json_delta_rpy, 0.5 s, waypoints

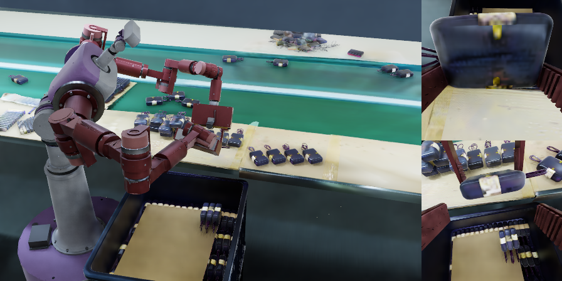R 436 -177 146, 24 64 -73, 88 -46 -11, 92. L 467 -102 112, -21 -59 -78, -95 31 1, 87. Camera 266 -1612 1173, 11 82 -56, 99 -14 0

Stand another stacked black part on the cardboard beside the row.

{"right": {"position": {"x": 5.2, "y": 4.8, "z": 6.0}, "rotation": {"roll": 3.0, "pitch": -8.6, "yaw": 6.0}}, "left": {"position": {"x": -3.1, "y": -13.8, "z": 4.1}, "rotation": {"roll": -2.0, "pitch": 0.9, "yaw": -4.2}, "grip": 0.49}}
